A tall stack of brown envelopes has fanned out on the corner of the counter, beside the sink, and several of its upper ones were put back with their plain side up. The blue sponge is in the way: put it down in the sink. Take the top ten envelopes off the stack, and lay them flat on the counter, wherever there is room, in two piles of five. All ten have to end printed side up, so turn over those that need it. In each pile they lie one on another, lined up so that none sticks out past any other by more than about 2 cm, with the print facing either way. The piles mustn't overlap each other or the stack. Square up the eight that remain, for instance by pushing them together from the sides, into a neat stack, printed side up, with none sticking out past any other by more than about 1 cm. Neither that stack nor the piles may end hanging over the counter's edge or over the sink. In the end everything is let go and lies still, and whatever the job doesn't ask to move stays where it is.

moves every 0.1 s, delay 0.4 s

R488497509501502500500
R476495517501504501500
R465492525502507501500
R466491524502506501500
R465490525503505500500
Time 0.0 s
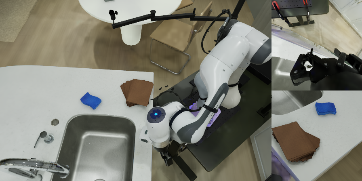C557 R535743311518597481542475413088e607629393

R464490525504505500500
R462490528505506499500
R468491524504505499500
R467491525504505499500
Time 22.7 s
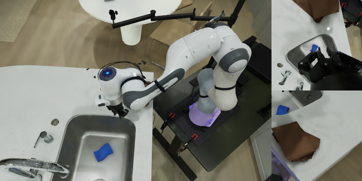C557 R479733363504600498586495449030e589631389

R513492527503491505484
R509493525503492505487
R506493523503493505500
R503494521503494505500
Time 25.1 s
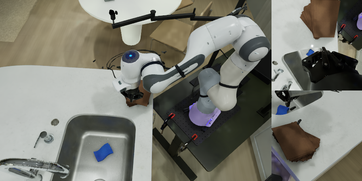C557 R496730383500600500596500472000e611629399

hold
R504504511501509499500
R508506521501517499500
R512509531501523500500
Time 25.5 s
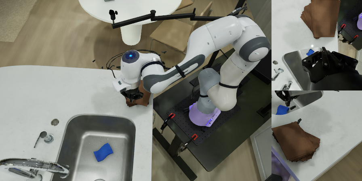C557 R496729383499600500596501472000e611629398

R516511535501526500500
R519511535501527501500
R520510534501527502500
R521509533501528502500
R521509533500528502500
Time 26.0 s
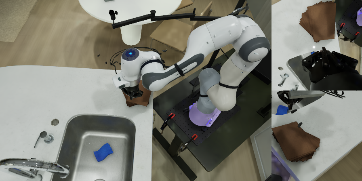C557 R497730389500600501591500457000e611629398

R520509533500528502500
R520509534500528502500
R520509534500528502500
R520509534501528503500
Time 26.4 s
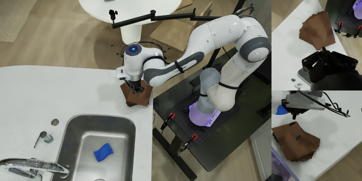C557 R500733400501600503575502434000e614629398

R519510533501528503500
R520510533501528503500
R520510532500528502500
R519510533500528502500
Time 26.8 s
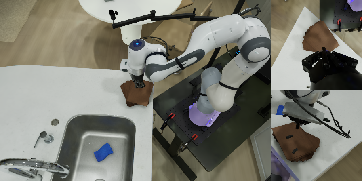C557 R505735411501600504554503416000e617630398

R519510533500528502500
R518510533501527502500
R514508522500519502500
R513508519500518502500
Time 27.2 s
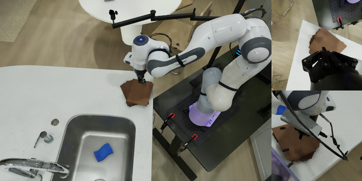C557 R509738422502600506527505404000e618630397

R512508517500517502500
R512508518500517501500
R510507513500512501500
R508507512500510501500
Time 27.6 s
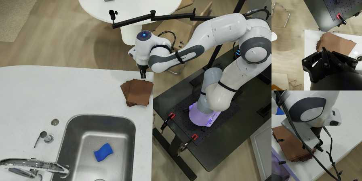C557 R513740432502600506503506400000e619630397

R507507510500509501500
R507507509500509501500
R507508509500509500500
R506508509500508500500
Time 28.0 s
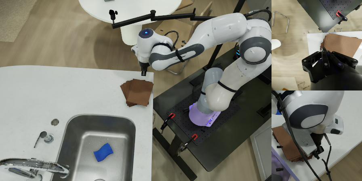C557 R515741437502600506488507401000e619630396

R506508509500508500500
R506508510500508500500
R505507507500506500500
R504506505500503500500
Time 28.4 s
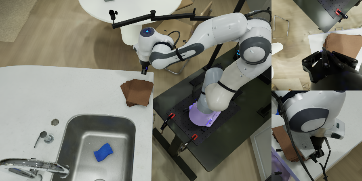C557 R517741440502600507480507402000e619630396

R502506502
R502506501
R502506501
R502505501
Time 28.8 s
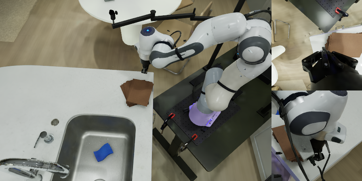C557 R518742442502600507473507404000e619630396

R502505500
R501503499
R500502498
R499500497
R499500498
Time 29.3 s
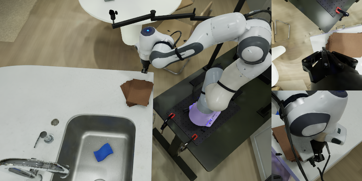C557 R518742443502600507472507404000e619630396

hold
hold
hold
hold
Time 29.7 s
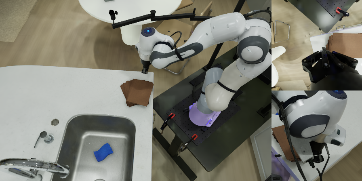C557 R518743443502600507472507404000e618630397

R500509500
R500520500
R500526500
R501529500
R499521495
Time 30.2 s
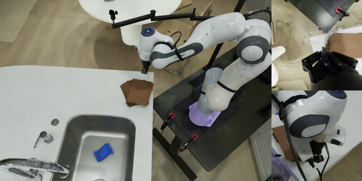C557 R518743443502600507472507404000e618630397

R497512491
R494505485
R493501481
R492499475
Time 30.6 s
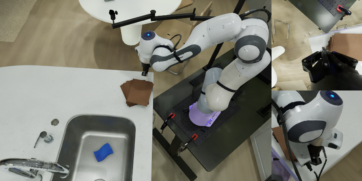C557 R518750442502600507472507404000e616629397

R492498470
R492497466
R493496464
R494495463
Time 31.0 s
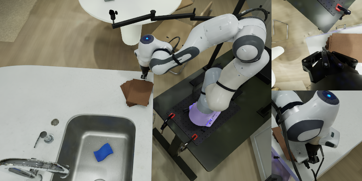C557 R517752439502600507473507404000e614629398

R496495462
R497495461
R498494460
R499494459497502499500
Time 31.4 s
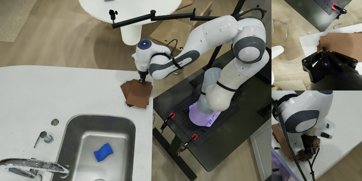C557 R513752430502600508473508404000e613629397

R499493459497502499500
R500483461500502498500
R500472463503502497500
R497473462509502495514
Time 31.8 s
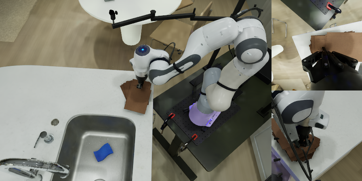C557 R510751421501600509473509404000e613629396

R494478463516501493507
R492487464521501492509
R491494465524501490500
R488498466525501490508
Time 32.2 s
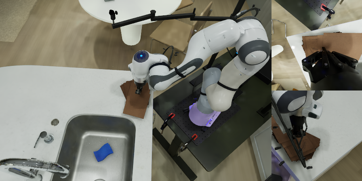C557 R508748410501599511473511404001e613629395

R485500467525502489505
R484501467525502489508
R483501467525502489505
R482501466525502489508
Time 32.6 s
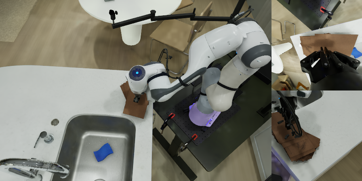C557 R507744399506595531473531409012e610629391

R482501465525502489505
R486501474517503491500
R486502475516503491505
R488501478515503491505
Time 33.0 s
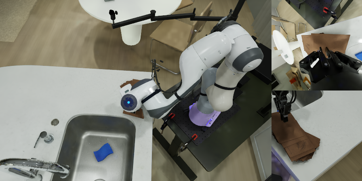C557 R504743390512584554476555420021e596630387

R490498479515502492500
R493499481511502493500
R495500483510502493505
R496499486509502494505
